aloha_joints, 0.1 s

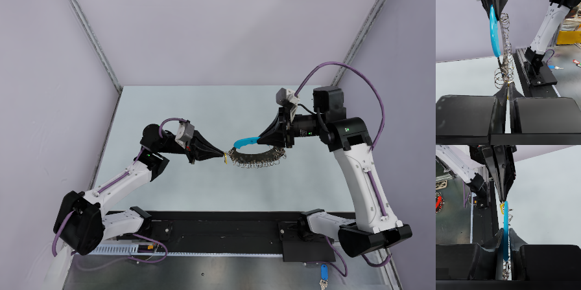R joints 13 68 87 -59 -67 -26, 187 -104 389, 8 96 -27, 97 -13 -18, 7. L joints -30 67 40 42 66 -12, 178 18 322, -12 -99 11, -99 12 -3, 2. Camera -184 8 967, 52 2 -86, 1 -100 -1
[-0.532, 1.162, 0.694, 0.729, 1.149, -0.217, 0.02, 0.233, 1.178, 1.514, -1.023, -1.161, -0.454, 0.08]

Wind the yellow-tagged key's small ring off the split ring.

[-0.517, 1.188, 0.685, 0.747, 1.162, -0.256, 0.00, 0.218, 1.171, 1.504, -0.975, -1.161, -0.442, 0.00]
